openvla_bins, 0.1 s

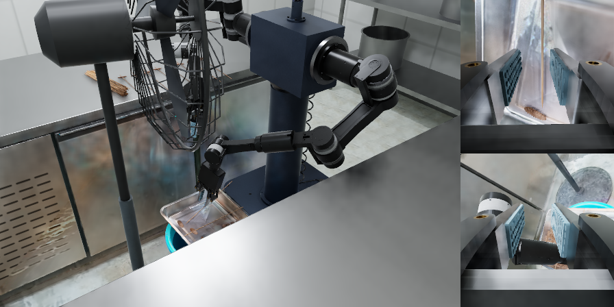R -125 -77 1494, 5 95 -31, -66 26 70, 28. L -111 196 1711, -23 68 69, 74 59 -33, 29. Camera 1522, 0 -83 -56

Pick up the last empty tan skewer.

128 128 128 128 128 128 88 128 129 129 128 128 128 89
